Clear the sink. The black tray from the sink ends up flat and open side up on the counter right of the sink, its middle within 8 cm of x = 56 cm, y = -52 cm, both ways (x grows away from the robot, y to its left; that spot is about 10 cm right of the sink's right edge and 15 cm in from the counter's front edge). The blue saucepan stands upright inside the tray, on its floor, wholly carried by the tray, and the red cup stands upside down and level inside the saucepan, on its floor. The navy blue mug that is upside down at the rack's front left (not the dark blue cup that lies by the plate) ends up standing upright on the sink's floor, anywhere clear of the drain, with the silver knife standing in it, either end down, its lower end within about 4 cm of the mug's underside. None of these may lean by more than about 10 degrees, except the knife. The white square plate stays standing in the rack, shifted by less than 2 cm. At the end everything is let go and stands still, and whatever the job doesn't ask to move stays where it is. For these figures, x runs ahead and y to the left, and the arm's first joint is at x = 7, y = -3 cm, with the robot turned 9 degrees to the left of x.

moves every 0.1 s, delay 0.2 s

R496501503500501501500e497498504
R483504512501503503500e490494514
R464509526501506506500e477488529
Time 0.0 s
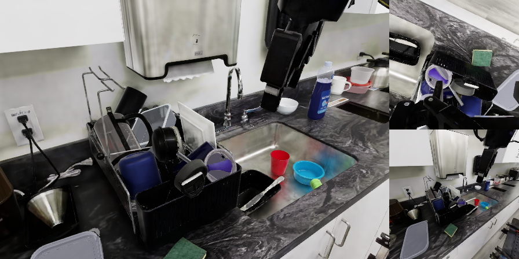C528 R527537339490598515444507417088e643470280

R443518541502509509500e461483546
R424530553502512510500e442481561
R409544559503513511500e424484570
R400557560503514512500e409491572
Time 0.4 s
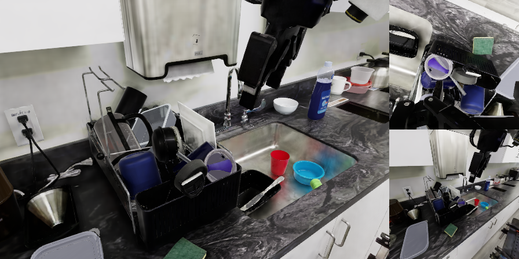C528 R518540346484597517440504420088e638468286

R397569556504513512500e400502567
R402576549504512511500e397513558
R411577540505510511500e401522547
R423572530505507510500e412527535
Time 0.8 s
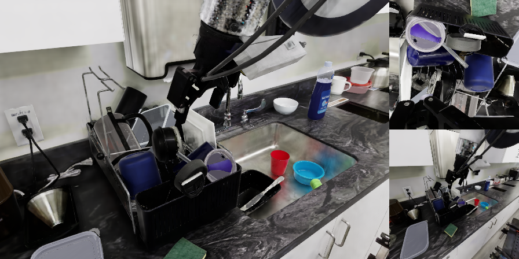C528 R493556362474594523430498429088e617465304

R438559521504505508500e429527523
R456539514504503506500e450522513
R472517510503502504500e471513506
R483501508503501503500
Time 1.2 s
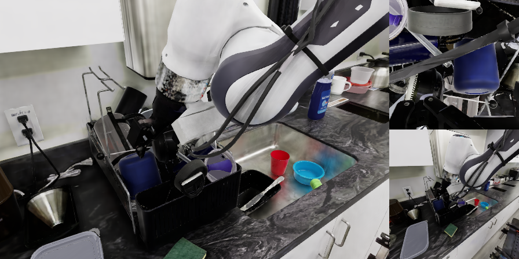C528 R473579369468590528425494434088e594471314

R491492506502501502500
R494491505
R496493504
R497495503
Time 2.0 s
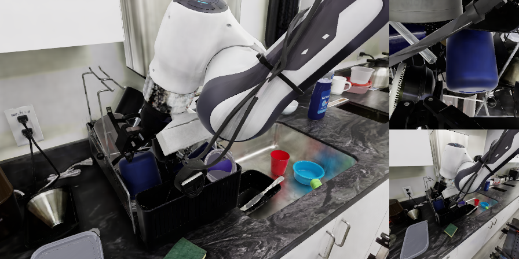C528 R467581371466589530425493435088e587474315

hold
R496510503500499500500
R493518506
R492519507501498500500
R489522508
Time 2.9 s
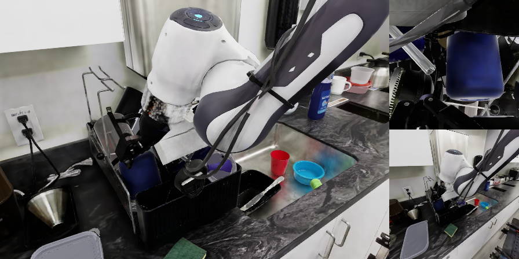C528 R466587373466589531425494434088e583476317

R492511507
R492510506
R493509506
R493510506501498500500
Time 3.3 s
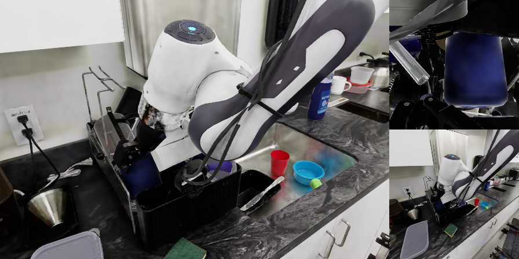C528 R464591374466589531425494434088e580479318

R494509506
R495507505
R496505505
R497503504
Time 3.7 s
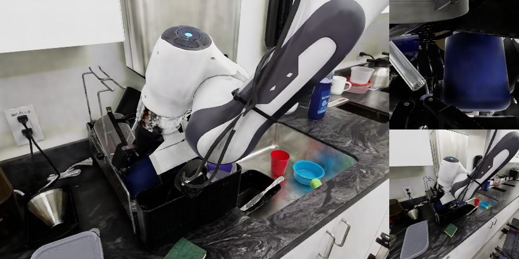C528 R463593375466589531426495433088e578480318

R497502504
R497502503
R498502503
R498502503500499501460
R499502503500499500460
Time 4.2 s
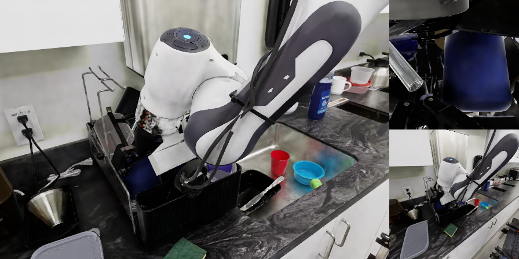C528 R462594375466589531426495433088e577480318

R499501502500499500460
R500501502500499500460
R500501502500499500460
R500501502
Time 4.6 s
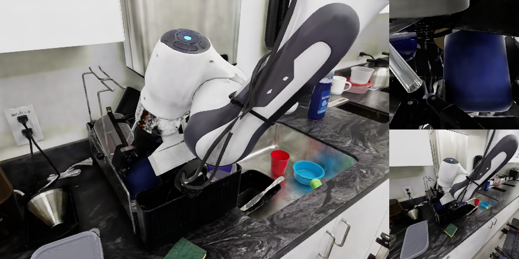C528 R462594375466589531426495433083e577481319

R500501502
R500501502
R500501502
R500501502
R500501502
R500501502
R500501502
R500501502
R500501502
R500501502
R500501502
R501491501502500501490
R501480500503500502490
R502465499505500503490
R504451499505501505490
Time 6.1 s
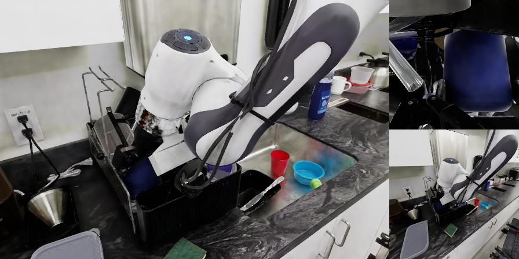C528 R462594375465588531427496432083e577480319

R509433499504501503490
R514422497501501501490
R531418501497497490490
R544417505493493481490
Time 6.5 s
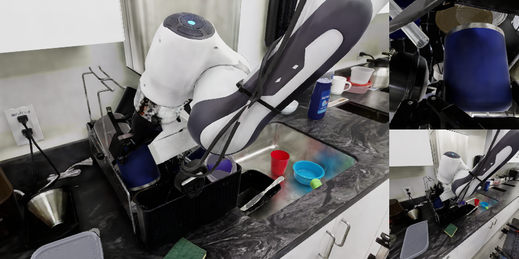C528 R460584377462586535428497431083e581478317

R556423508490489474490
R561430509488486472490
R566451506486483471490
R568469502485481472490
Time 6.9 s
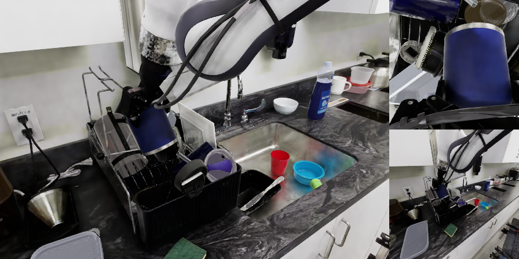C528 R472562383477592531432508427083e591472316

R572493498483479473490
R575510495482479475490
R579520493481478476490
R580525492481479477490
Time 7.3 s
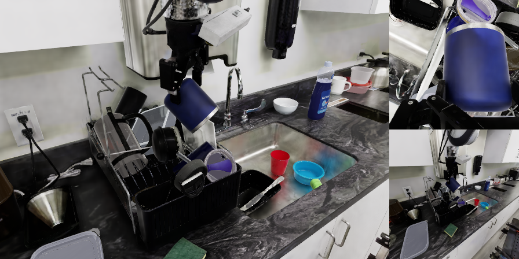C528 R494554388502598518451517415083e596470317

R581527491481479477490
R582528490481479477490
R583528491483478478490
R584529493485477478490
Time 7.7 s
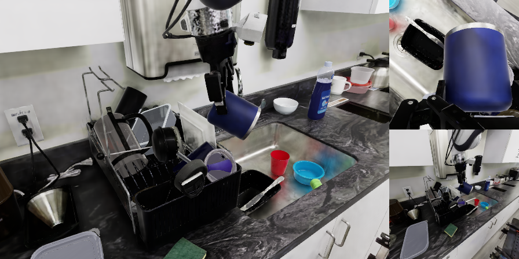C528 R517563391525597504474511404083e596471319

R583533492487476480490
R581537490489476482490
R577544487493475486490
R572549485496473490490
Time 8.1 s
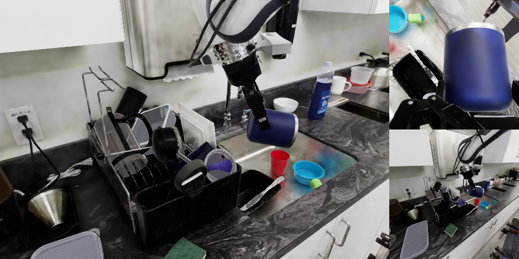C528 R541574392546589499498500400083e597471321

R566555482499472496490
R563557478500471499490
R559558477502472502490
R557558476502472504490
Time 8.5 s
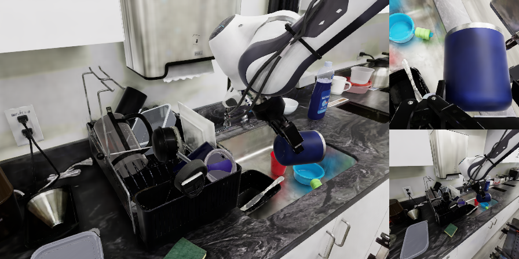C528 R560593393556582510524496403083e599470321

R546553477501478505490
R536548479501485505490
R521536483501493504490
R511529489502497503490
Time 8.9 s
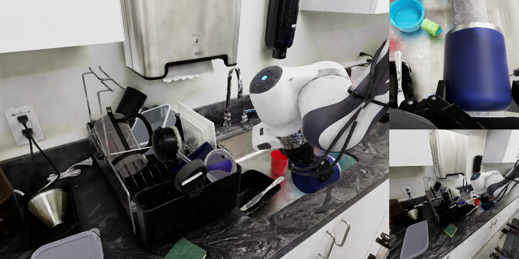C528 R575613390550583526551497414083e602469321

R504517494502500502490
R502508497502502502490
R502501498502503501490
R502498498502503502490
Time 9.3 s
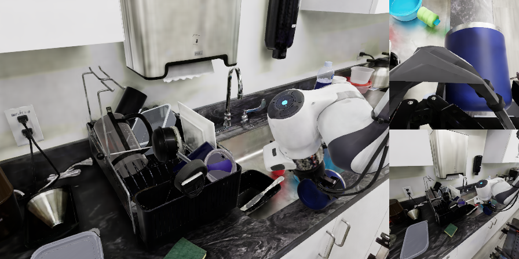C528 R579622387546584529557498418083e600471324

R502498498502503502490
R502498498502503502490
R502498498502502501514
R502498498501501501505
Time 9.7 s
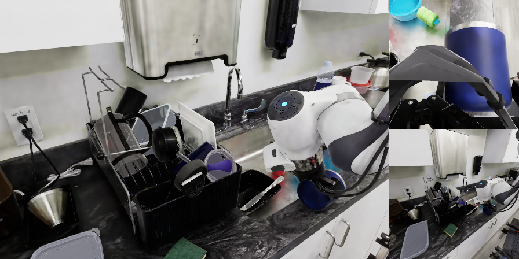C528 R579622387546584529556498417083e599471324

R502498497501501500505
R501498497
R501498497
R500498497
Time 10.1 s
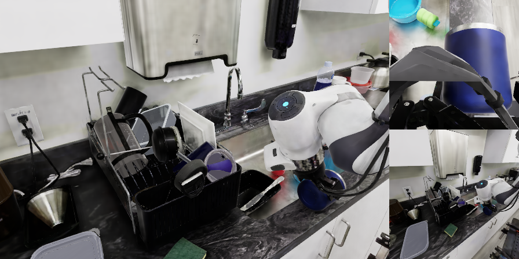C528 R579623387546584530554500416088e600471324

R500498498
R500498499
hold
hold
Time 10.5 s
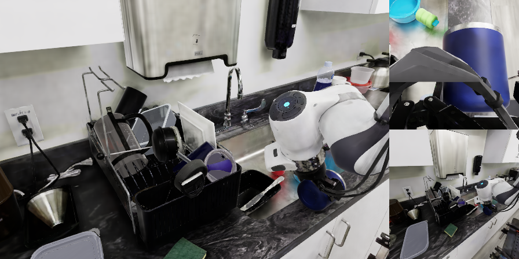C528 R579622387546584530554500416088e600471324

hold
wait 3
R498487499
R496475497
R493459496499502500500
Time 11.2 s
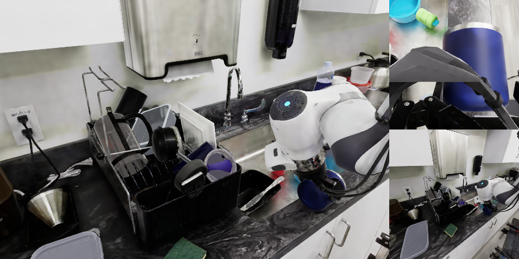C528 R579622387546584530554500416088e601470323

R490449493497505501500
R494458495494513501460
R497472499492521501460
R501488504491528501460
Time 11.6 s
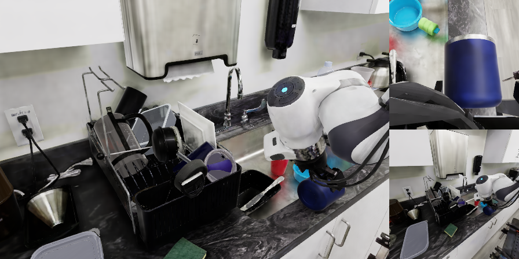C528 R578612387548583529551501414086e606468319

R503500509489532500463
R504506513488535499472
R504510516488536499482
R502512518488537499492
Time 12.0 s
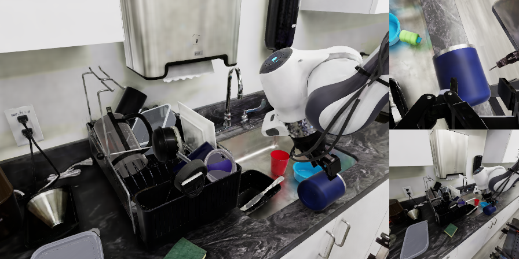C528 R580605386552585510524497403050e608467318

R501512518488537499500
R500512518489537500500
R498512518489538500500
R498512517490539500500
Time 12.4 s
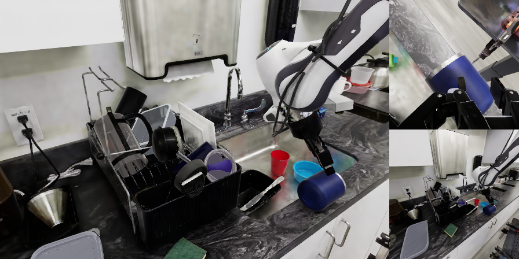C528 R583606389551584482487487402037e602471326

R497511517490539499500
R497511518490539499500
R496511518490539500500
R496511519490539500500
